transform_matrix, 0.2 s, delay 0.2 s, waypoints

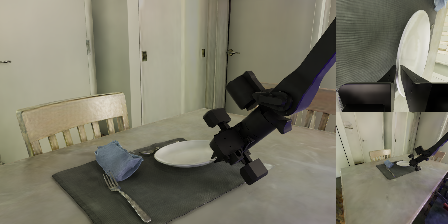R 433 -44 45, 68 -7 -73, 72 -7 69, 4. Camera 99 504 320, 65 -72 -24, -74 -67 0
matrix: 0.101 0.723 0.683 0.433 0.995 -0.069 -0.074 -0.044 -0.007 0.687 -0.727 0.045; gripper: 0.004

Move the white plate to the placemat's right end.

matrix: 0.101 0.752 0.651 0.430 0.995 -0.070 -0.073 -0.044 -0.009 0.655 -0.756 0.033; gripper: 0.000
